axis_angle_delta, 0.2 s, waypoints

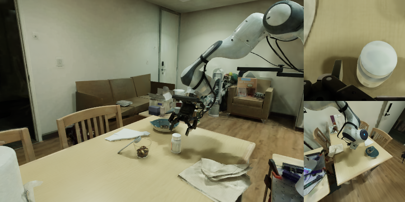R 552 -6 96, 4 66 -75, 100 -7 0, 88. Camera 210 756 469, 53 -81 -24, -83 -55 1

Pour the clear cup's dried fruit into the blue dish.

position: 3.8 -2.9 4.5; rotation: -0.99 0.04 0.10 15.0
